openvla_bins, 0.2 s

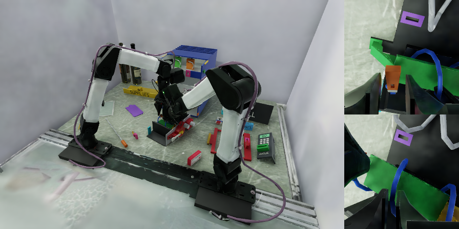R -23 27 929, -15 12 98, 83 56 6, 5. L -53 -8 965, 0 73 68, 91 28 -30, 21. Camera 627, 0 -82 -58

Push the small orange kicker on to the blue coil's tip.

128 128 128 128 128 128 0 128 128 128 128 128 128 60
